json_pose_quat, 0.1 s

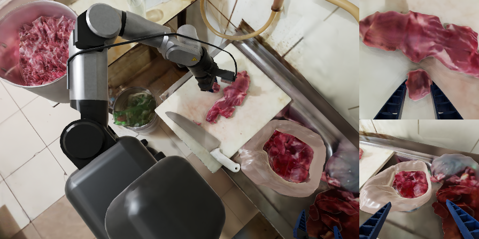R 342 -415 169, 76 29 -58, 38 -93 2, 101. L 450 156 16, 25 -44 -86, -86 -50 1, 40. Camera 144 30 830, 12 14 -98, 76 -65 0
{"right": {"position": [0.342, -0.415, 0.169], "rotation": [0.079, -0.873, -0.174, -0.449], "gripper": 0.101}, "left": {"position": [0.450, 0.156, 0.016], "rotation": [0.133, 0.838, -0.480, 0.224], "gripper": 0.040}}

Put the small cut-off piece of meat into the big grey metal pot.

{"left": {"position": [0.450, 0.156, 0.023], "gripper": 0.000}}
